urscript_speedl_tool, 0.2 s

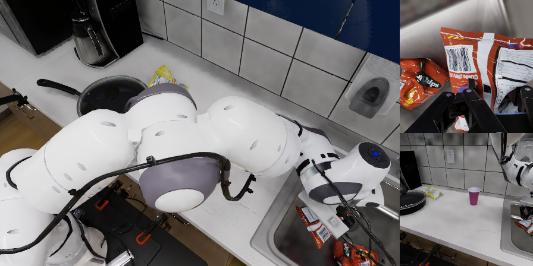R 372 863 295, 1 100 -5, -54 5 84, 42. Camera 887, 0 82 57, 100 0 0

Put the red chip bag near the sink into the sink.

speedl(in_tool([-0.013, -0.005, 0.134, -0.01, 0.00, 0.01]), a=5)
rq_move(133)
